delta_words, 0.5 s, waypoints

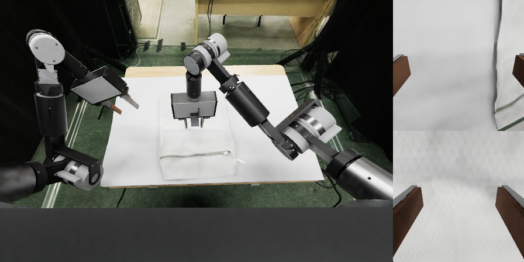R -4 613 376, 0 100 0, -100 0 -8, 52. L -249 556 411, 43 90 0, 90 -43 0, 74. Base. Head 0 60. Camera 650, 1 87 50, 100 -1 0

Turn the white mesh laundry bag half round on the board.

R right 3 down 10 close 1 L right 0 tipaway 0 B500500500 E500500
